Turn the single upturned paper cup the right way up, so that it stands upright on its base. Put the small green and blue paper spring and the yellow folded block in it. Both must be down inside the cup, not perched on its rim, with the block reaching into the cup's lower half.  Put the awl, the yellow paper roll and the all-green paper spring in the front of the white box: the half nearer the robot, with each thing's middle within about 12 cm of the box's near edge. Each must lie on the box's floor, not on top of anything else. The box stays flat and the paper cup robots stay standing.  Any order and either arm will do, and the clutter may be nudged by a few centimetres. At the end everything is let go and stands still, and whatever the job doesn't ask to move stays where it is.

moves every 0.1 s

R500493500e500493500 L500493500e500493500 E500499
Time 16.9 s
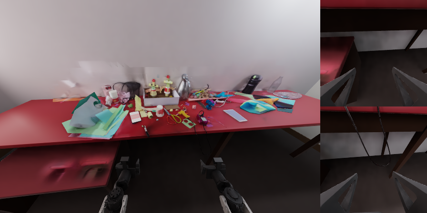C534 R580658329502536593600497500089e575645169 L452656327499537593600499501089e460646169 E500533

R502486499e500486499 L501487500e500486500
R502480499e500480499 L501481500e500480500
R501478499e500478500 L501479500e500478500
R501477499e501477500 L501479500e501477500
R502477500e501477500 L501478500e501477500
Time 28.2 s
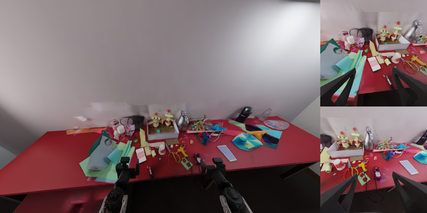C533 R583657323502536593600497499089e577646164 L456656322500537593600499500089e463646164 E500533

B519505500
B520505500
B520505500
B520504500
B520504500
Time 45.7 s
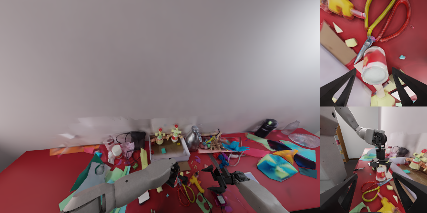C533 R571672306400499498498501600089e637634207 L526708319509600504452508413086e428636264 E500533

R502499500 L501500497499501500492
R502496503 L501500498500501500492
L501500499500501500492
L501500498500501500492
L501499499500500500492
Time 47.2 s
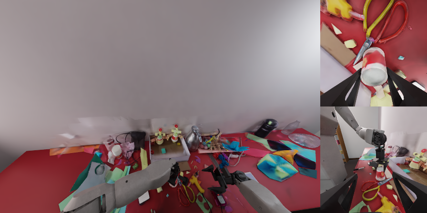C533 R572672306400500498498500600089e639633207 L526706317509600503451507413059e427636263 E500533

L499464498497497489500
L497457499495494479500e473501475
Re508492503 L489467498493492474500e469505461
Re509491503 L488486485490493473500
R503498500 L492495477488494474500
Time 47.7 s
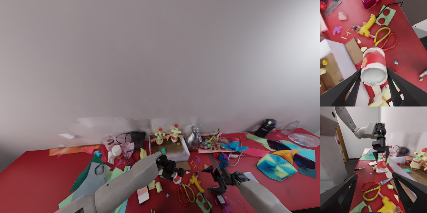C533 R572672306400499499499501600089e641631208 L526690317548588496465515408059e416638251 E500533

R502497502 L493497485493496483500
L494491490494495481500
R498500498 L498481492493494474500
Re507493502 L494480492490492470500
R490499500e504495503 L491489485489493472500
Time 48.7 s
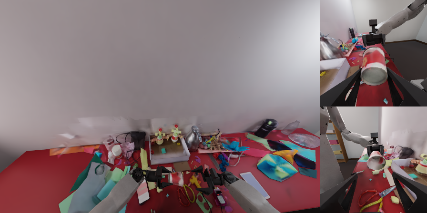C533 R552673306400500498498501600089e636635209 L522674307599513498498504400059e413644218 E500533

R473498501 L499493496496497488500e511505484
R482497502 L498494499498498492500
R487498501 L499494500499498495500
R487499500501500500500 L499495500499498496500
R491499500 L498496501
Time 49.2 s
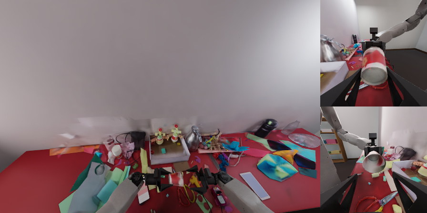C533 R545673306400500498498500600089e633638210 L521673306600501501501501400059e416646213 E500533

R495498499 L499497502
R498498500 L499497502
R499498500 L498497502
R499498500 L498497502
R498498500 L499498502
R498499499 L500498501
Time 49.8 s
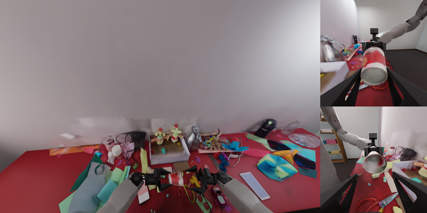C533 R544673306400500498498499600089e632638210 L521672306600501501501501400059e416646213 E500533

hold
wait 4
R491497501
R482495502499500500500
R477494501
R478495501
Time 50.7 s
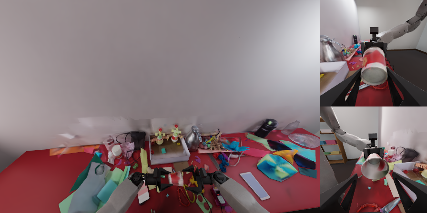C533 R538672306400500498498500600089e630639211 L521672306600501502501501400059e416646213 E500533

R482497501
R484498501
R486498501
R488498501
R493498501500500500495
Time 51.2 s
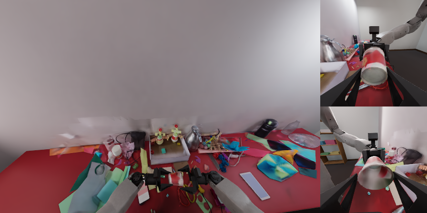C533 R531672306400500498498500600088e627642211 L521672306600501502501501400059e416646213 E500533

R498498501500500500495
R500499501500500500492
R500499501500500500492
R500498501500500500492
R500498500500500500492
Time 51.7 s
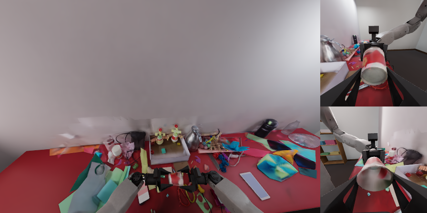C533 R530672306400500498498500600077e626642211 L521672306600501501501501400059e416646213 E500533

R500499500500500500492
R500499500499500500495
R500499500499500500495
R500499500500500500506 L500499500500500500524
L500499500500500500524
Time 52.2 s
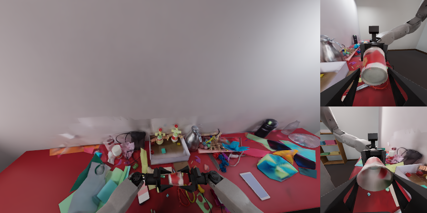C533 R530672306400500498498500600076e626642211 L521672306600501501501501400074e416646213 E500533

L500499500500500500515
hold
hold
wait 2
L487499500
L474499500
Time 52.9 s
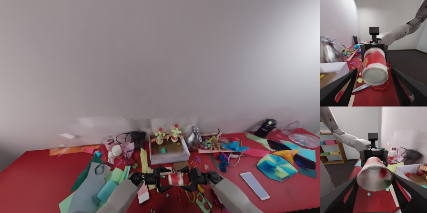C533 R530672306400500498498500600076e626642211 L519671307600499502502501400082e414645213 E500533

R499501498502499495500 L455500498500500507500
R499501498501499495500 L462503496500500509500
R499500497502497494500 L456502494500501512500
R500500499502498495500 L470500495499501509500
R499504496505495487500 L466501492499501514500
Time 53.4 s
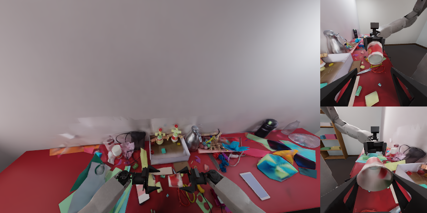C533 R529674305401511495494497600076e628641213 L501672305599514502502501400082e400636210 E500533

R499503497504496489500 L467502494500500515500
R499503495506494485500 L461501491500501518500
R500502499505497489500 L465501493499500517500
R498503495507494485500 L463500492500501518500
R498508493509492477500 L459501493500500519500e471468495
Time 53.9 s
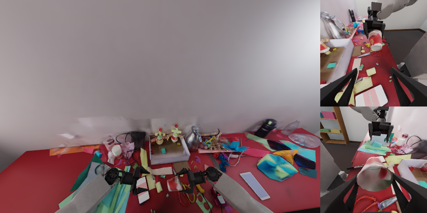C533 R528679301408538488483490598076e633637217 L483673303590543502502501400082e386623209 E500533

R496509489510489472500 L467501492500500515500e478474495
R497505494511490473500 L477501493499500511500
R497506495512490473500 L487501493499501507500
R496506492511489474500 L490500495499501505500
R496506492511489474500 L494501497499500504500
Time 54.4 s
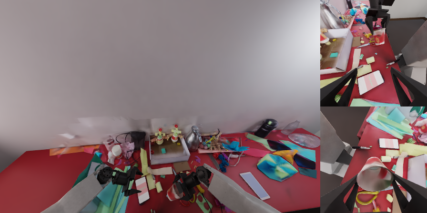C533 R527687295442580484458487590076e635634228 L474673301583555501502500400082e379616208 E500533

R496506495511490473500 L497500498
R495505496511490473500 L500499498
R492504497511490475500
R492508498511490476500
R492513498511491476500
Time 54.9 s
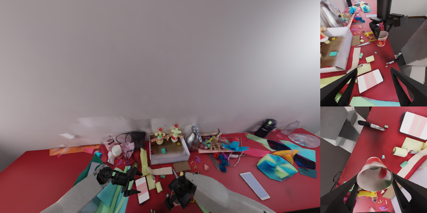C533 R527694289490599495438498578076e629636241 L474674301582557501502500400082e379615208 E500533

R493520500507494485500
R494525503504497494500
R499522504
R502518499e499498503
R500512498e500497504
